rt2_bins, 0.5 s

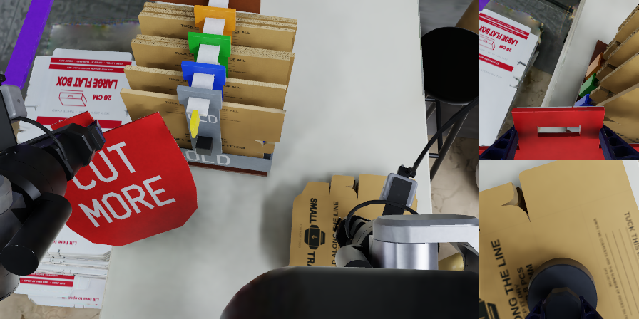R 288 -172 111, 40 -13 -91, -33 -94 -1, 27. L 407 291 241, 74 1 -67, 27 -92 29, 64. Camera 121 38 891, 36 1 -93, 3 -100 0

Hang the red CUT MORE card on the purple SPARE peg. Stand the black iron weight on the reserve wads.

0 128 128 128 128 128 128 255 141 167 145 163 74 90 155
